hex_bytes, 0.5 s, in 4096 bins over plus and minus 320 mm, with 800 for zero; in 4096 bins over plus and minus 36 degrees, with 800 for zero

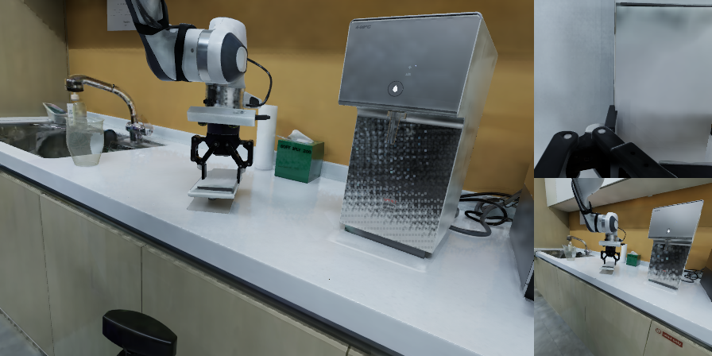R -87 220 741, 2 100 1, -100 2 4, 74. Camera 268, 3 27 96, 100 -9 0

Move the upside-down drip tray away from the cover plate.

802800806800800800963
